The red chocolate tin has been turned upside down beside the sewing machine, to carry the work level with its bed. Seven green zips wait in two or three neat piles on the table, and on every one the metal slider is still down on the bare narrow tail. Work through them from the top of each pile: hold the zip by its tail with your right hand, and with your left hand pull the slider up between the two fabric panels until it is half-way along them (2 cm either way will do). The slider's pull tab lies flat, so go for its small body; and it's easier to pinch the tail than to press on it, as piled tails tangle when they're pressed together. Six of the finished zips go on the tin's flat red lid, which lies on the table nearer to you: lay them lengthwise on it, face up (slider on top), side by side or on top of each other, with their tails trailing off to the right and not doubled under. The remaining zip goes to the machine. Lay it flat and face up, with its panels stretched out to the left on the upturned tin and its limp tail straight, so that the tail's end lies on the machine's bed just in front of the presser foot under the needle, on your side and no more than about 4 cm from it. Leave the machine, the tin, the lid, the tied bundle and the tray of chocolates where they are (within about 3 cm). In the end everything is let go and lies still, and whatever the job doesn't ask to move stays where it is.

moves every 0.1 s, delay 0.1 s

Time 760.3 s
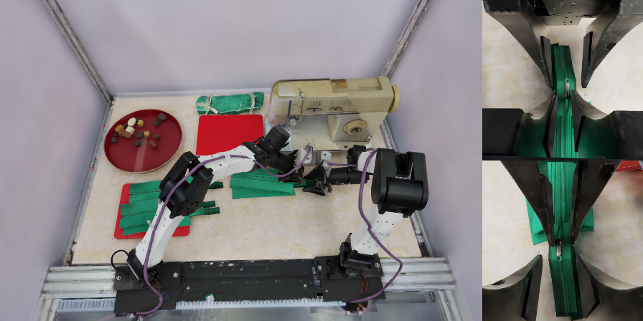C560 R544734356407535512514504599041 L546728358583555487484501401017

R500500502 L496525501497500503490
R500500501 L494529499497500504490
L494531500497500504490
L494534499497500504490
L494534500497500504490
L493533499497500504490
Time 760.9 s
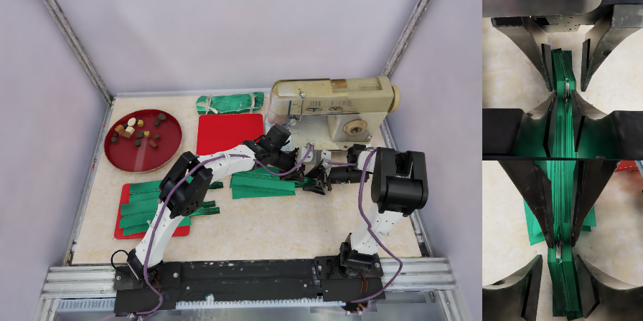C560 R544734357407535512514503599041 L547727359584553487483502401017

L493532499497500504490
L493532499497500504490
L493532499497500505514
L493532499497500505509
L492530498497500505508
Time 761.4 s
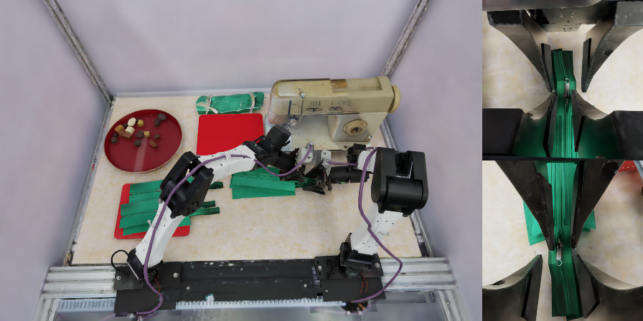C560 R544734357407536512514503599041 L547729359583554487483502401022

L493522498497499504500
L495511499498499502500
L499503499
L499503499
L499500499
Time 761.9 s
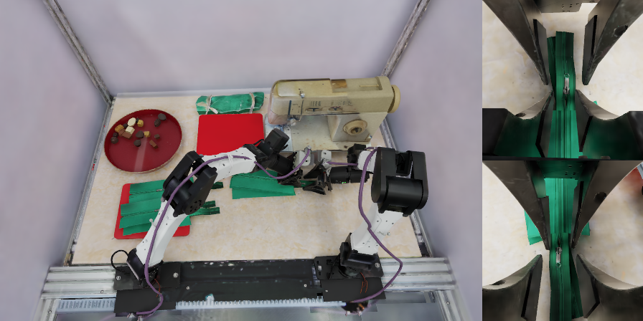C560 R544734357407536512514503599041 L545734359582555486483500401025

L499497499
L499494499
L499494499
L499494499
L498494497
L498494494
L498494495
L498494495
L499491497
